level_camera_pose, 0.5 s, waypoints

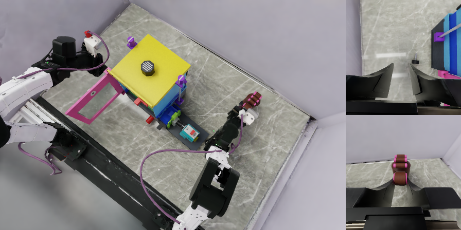R 314 796 231, 67 4 74, 74 -1 -67, 34. L -316 759 433, 51 64 57, 75 0 -66, 50. Camera 883, 0 97 25, 100 0 0
R579699308567504574574499433034 L421690358551564557575500434050

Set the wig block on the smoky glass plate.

R551665286566501575575501434021
